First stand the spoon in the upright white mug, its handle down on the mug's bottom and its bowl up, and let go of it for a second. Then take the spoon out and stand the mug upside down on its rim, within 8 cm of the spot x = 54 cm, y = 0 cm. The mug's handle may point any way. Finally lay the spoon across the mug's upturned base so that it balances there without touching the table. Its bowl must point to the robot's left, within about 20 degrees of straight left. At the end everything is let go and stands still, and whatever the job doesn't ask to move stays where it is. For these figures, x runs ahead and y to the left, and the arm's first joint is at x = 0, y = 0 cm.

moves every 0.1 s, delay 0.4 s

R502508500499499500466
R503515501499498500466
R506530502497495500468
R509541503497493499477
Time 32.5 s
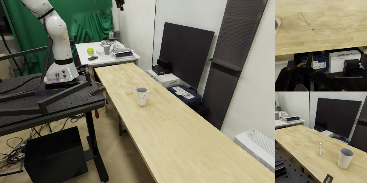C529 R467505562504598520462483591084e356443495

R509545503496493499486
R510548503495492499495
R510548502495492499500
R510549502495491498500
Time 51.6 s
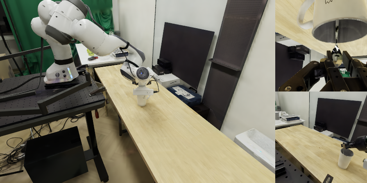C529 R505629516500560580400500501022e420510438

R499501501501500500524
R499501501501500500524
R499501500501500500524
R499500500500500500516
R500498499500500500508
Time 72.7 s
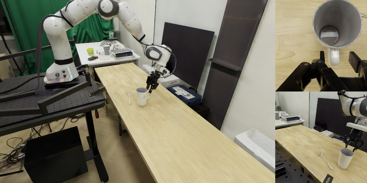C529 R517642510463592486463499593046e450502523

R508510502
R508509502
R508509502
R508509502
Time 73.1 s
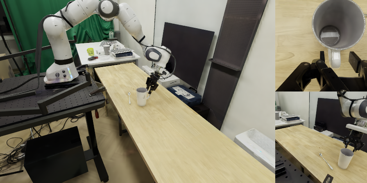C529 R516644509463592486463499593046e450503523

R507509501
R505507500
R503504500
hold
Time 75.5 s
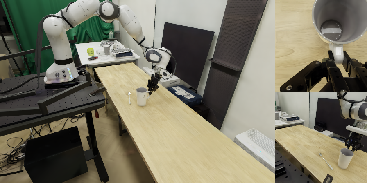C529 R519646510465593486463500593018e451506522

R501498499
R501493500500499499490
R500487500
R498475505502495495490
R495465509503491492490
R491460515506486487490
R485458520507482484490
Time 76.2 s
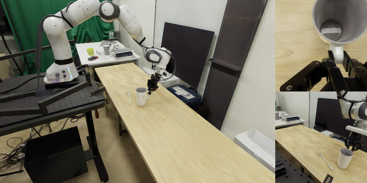C529 R518646510465593487463500593018e451504522

R480462522509480483490
R476466521509478483490
R475472520510478483490
R477476519511478483490
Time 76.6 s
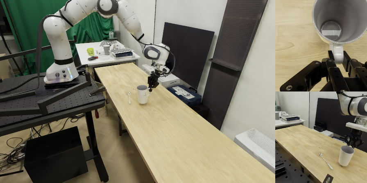C529 R520639514475596489456499590018e448495523

R479479519513478484490
R482480518514479484490
R484480518515479484490
R486481517515479484490
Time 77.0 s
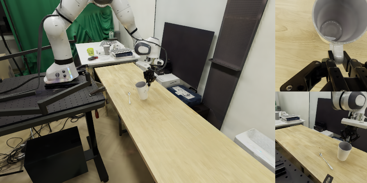C529 R516632521492600495440499580018e442482521

R487482517515480484490
R488483517515480484490
R490485517515480485490
R491488518516481485490
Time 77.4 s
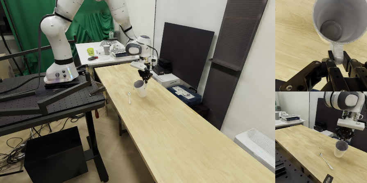C529 R511630529505599511425496566018e439475510

R493493519516481486490
R495497521517481487490
R497500522518481487490
R499501524519482488490
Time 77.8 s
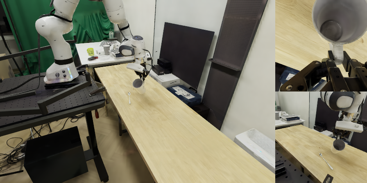C529 R506626535511595529413495549018e438475492

R499502525520482489490
R499502527521482490490
R500503528522482491490
R503503528523482492490
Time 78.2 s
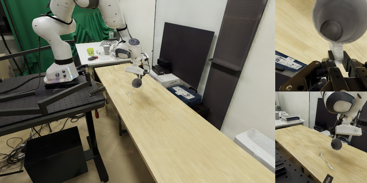C529 R501625540511587547405496531018e436482472

R505506528523483493490
R506508528523483494490
R507513528523484495490
R506517529523484496490
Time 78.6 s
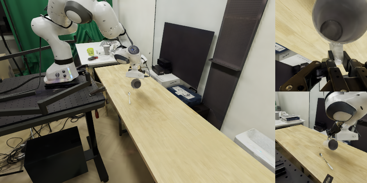C529 R496626547503576565401495511018e433495456

R507521526521486497490
R508522523518489498490
R509522519515491498490
R510519515511494498490
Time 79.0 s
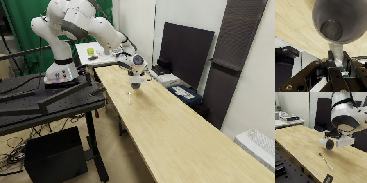C529 R492629554490561579401495491018e431511448

R509517512508495498490e511526513
R508516510505497498490e512517515
R507515508504497498490
R506514507503498498490
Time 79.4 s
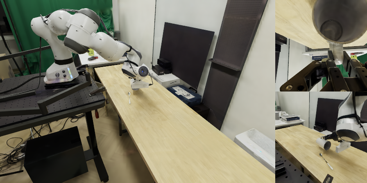C529 R491634558481548585402497480018e432525448

R505513506503498499490
R504513505503499499490e511504514
R504513504e512502514
R504511504
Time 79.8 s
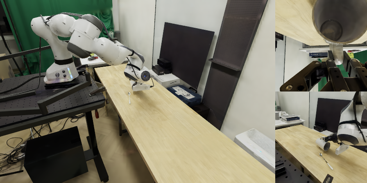C529 R492637560478545586403498476018e434530450

R503508503
R503505502
R502504501
R501504500
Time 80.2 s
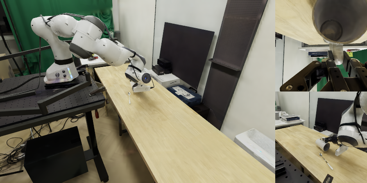C529 R492639561477543587403498476018e435531452

R500503500
hold
hold
hold
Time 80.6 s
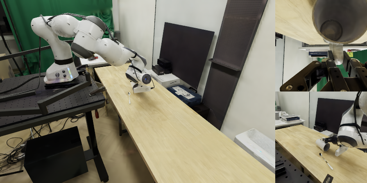C529 R493640561478543588403499476018e436531453

hold
hold
R499499499499500500519
R499499499499500500519
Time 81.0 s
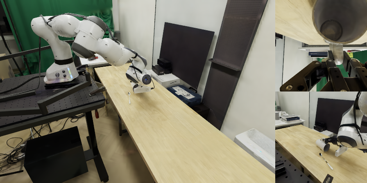C529 R493641561478543588403500475018e437531454

R499499500499500500519
R499501500499500500511
R499502501
R498502501
R499502501
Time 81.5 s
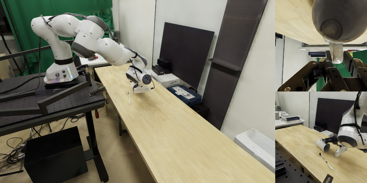C529 R493640561477543588403500475034e437531454

R500503500
R500503499
R501503499
R501503499
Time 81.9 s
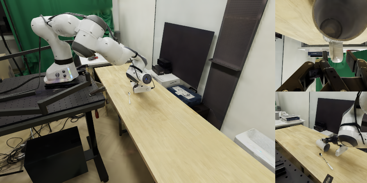C529 R493640561477543587403500475037e437530454

R501503499
R501502500497501499500
R500502500494500499500
R499501501488500497500
R498499501481499496500
R496498500475498495500e519443528
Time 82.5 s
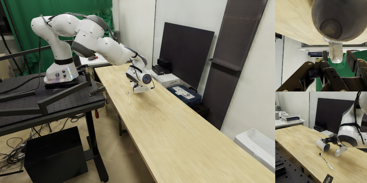C529 R493640561478543587403500475037e437529454

R495497499472497494500
R494497497469496494500
R494496495469497494500
R495497493468497494500
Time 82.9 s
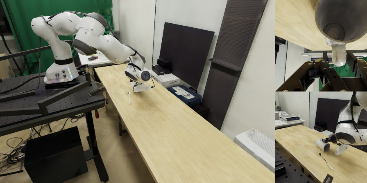C529 R494642563482554582402500478037e440523458

R495497493469498494500
R496497493469498494500
R497496494469498494500
R497496495470498493500
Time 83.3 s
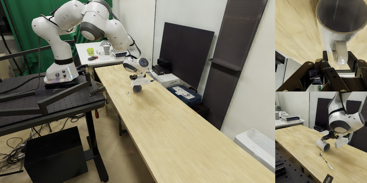C529 R494642564485575564403500477037e445508471

R497496496470499493500
R496496497471499493500
R495497498471499494500
R494499498471499494500
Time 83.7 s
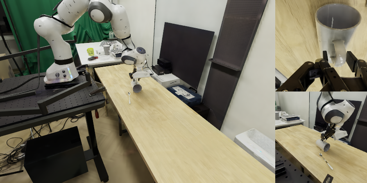C529 R494643562490592539403500476037e447492495

R493501498472500494500
R491504497471500495500
R491506495471500496500
R494508494470500497500
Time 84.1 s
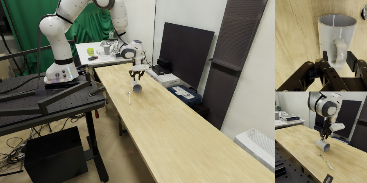C529 R495641563499599511403501476037e441483522

R497510494470500496500
R499514493469499496500
R501518492469499495500
R502521491469499495500
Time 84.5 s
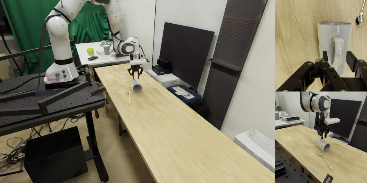C529 R493639564506599485403502476037e430481546

R504522491469499495500
R506521490474499495500
R507519490479499496500
R507518489485499497500
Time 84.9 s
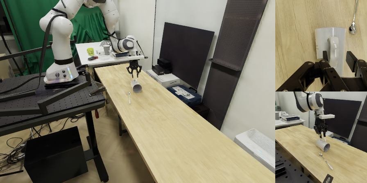C529 R491637564510591460403501477037e419485560

R506515488489499499500
R505513488492499500500
R503512488493499500500
R501512489493499501500
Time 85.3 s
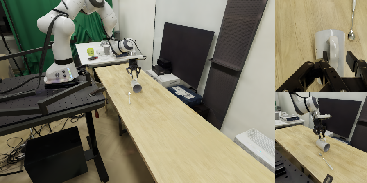C529 R491639565514582445403501477037e414493569

R500512491495499501500
R500511495497499501500
R500507498
R499503501
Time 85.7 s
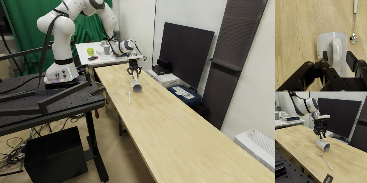C529 R493640563515580441403501476037e414496570

R498499502
R498498502
R498497501
R497497501
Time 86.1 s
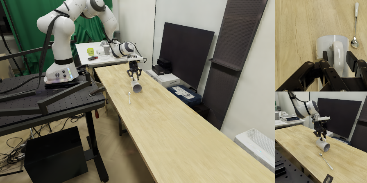C529 R493643561516577439403500475037e415499571

R497497501
R497497501
R497497500
R498497499
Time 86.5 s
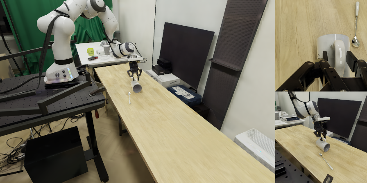C529 R494643562516578439403500475037e415500571

R498498498
R497499498
R497500498
R497500498
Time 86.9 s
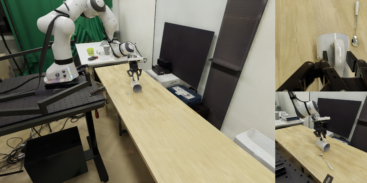C529 R493643562515578439403500475037e415499571

hold
hold
hold
hold
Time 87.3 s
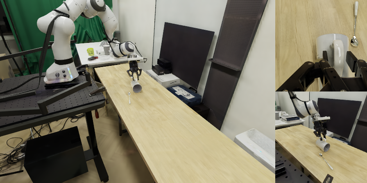C529 R493643562515578439403499476037e415499570

hold
hold
R501501501500500499464
R501501501500500499464
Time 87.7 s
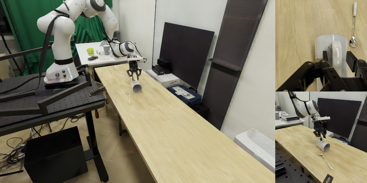C529 R493642562515578439403499476037e415498570

R501501501500500499467
R501501501500500499476
R501501501500500499483
R501501501500500499483
R501501501500500499483
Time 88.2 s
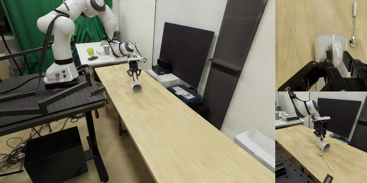C529 R493642562515578439403499476017e415498570

hold
hold
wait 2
R502495499501500500490
R502489499
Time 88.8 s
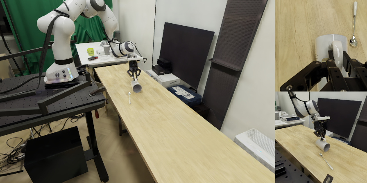C529 R492642562515578439403500476017e415498570

R502477498507500502490
R501466497511500503490
R500460495518500506490
R498456493523500508490
R496462492526500510490
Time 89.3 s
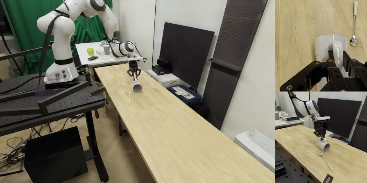C529 R493642563516579440403501475017e415496569

R492469493528500511490
R491477495529500511490
R492482497529500510490
R494486499529499509490
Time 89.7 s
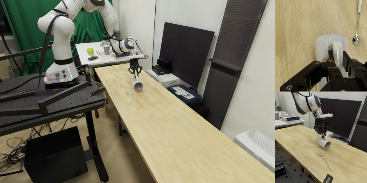C529 R495635562514588455403503475017e418487562

R497487499529499508490
R499489499529499507490
R501490499529499507490
R502492498529499506490
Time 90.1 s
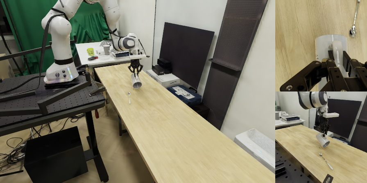C529 R494633560505598480403500476017e427477545

R504494498529499506490
R505498499529499505490
R507503501529499505490
R508508503529499505490
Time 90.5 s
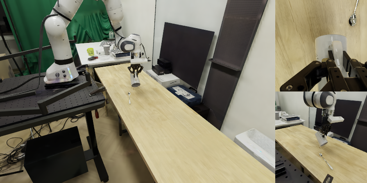C529 R492633559496600508403498477017e436475524

R509511505530500505490
R511513506531500505490
R514514507532500506490
R517519508532500506490
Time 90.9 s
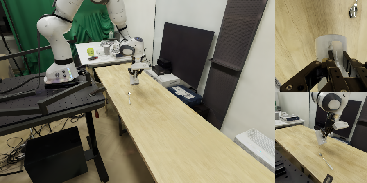C529 R491633557490594533403498476017e442480500

R519522508533501505490
R520524509530501504490
R520522510526502503490
R520518510521502501490
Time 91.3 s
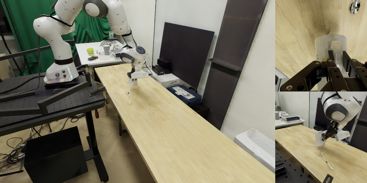C529 R489639555483582554403497474017e445494480

R520511510517502500490
R518505509514501500490
R517500507512500500490
R516500504510500499490
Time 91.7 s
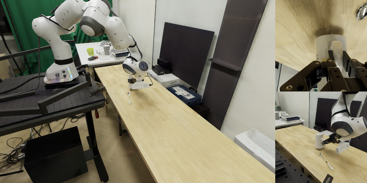C529 R489649555479568570403496475017e445511468

R515502502509501499490
R513503501508501499490
R512503501508501499490
R512503501507501499490
